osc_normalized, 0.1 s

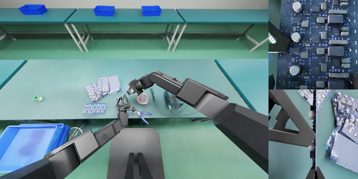R 488 63 203, -3 69 -72, 72 52 46, 2. L 457 107 171, 96 5 28, 23 44 -87, 89. Base. Camera 220 26 702, 50 -1 -87, 0 -100 1

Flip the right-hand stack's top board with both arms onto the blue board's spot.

[-0.004, 0.002, -0.002, 0.000, 0.000, 0.000, 1.00, -0.032, 0.006, 0.004, -0.005, -0.019, 0.011, -0.80, 0.000, 0.000, 0.000]
